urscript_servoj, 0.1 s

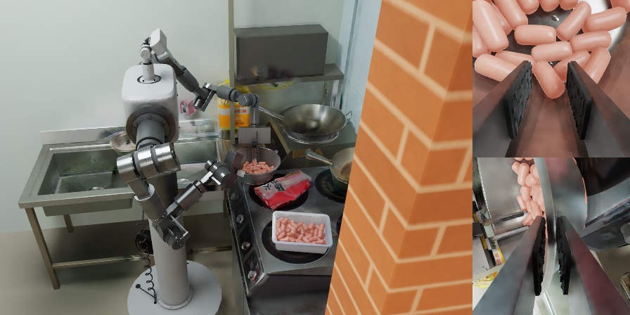R joints 104 -102 -119 -97 14 66 71, 374 93 102, 51 61 -61, -40 -47 -79, 8. L joints -120 -63 144 -100 -54 82 46, 466 276 42, -5 -35 -94, -99 15 -1, 27. Camera 116 -1552 1328, 11 82 -56, 99 -14 0
servoj([1.8238, -1.7847, -2.0849, -1.6906, 0.2371, 1.1535, 1.2336]) # right
rq_move(233) # right
servoj([-2.0962, -1.0985, 2.5159, -1.7525, -0.9469, 1.4277, 0.8038]) # left
rq_move(181) # left

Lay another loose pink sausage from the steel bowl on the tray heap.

servoj([1.8219, -1.7852, -2.0829, -1.6902, 0.2319, 1.1541, 1.2340]) # right
rq_move(245) # right
servoj([-2.0848, -1.1102, 2.5224, -1.7374, -0.9293, 1.4159, 0.8069]) # left
